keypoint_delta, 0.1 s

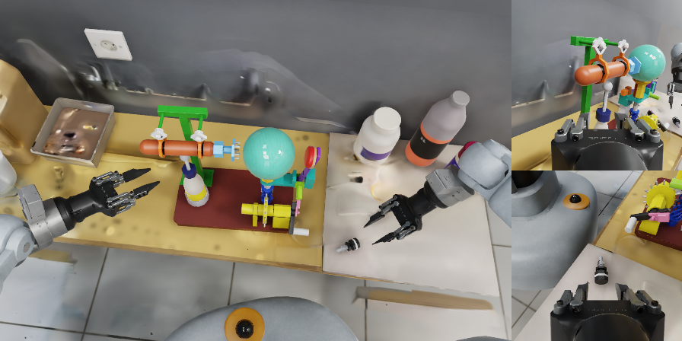R 279 927 310, -60 77 -23, -36 1 93, 43. L -228 778 388, 80 25 55, 59 -11 -80, 40. Camera 991, 0 89 46, 100 0 0

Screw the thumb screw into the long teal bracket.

R499499501500500501500500501 L473489509496512499501510493
